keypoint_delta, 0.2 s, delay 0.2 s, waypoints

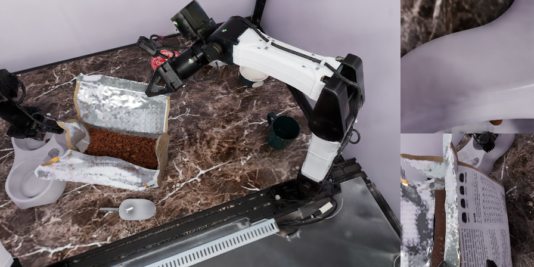R -114 530 376, -80 52 -31, 15 66 74, 31. L -522 772 369, 7 100 -3, -10 -3 -99, 28. Camera 790, 1 90 44, 100 -1 0

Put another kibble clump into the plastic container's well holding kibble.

R498499499503504501501498495 L523410491500500498502499507
